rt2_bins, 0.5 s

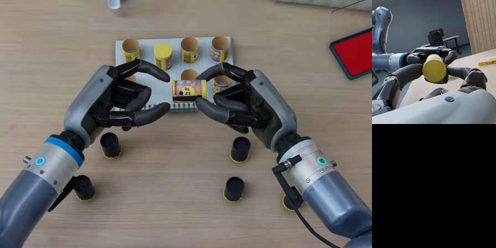R 342 -21 196, 6 98 17, 96 -1 -28, 30, tips 15 57 144, 12 122 144, 1 82 87, -17 76 79, -36 79 73. L 340 25 198, 11 -94 32, 96 2 -27, 44, tips 12 47 144, 14 127 145, 21 79 98, 37 78 84, 54 84 80. Camera -8 2 879, 41 -1 -91, 0 -100 1

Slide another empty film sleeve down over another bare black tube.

0 158 136 102 73 111 144 185 128 128 128 128 128 128 128 128 128 128 128 128 128 128 128 159 150 95 178 105 110 117 128 128 128 128 128 128 128 128 128 128 128 128 128 128 128
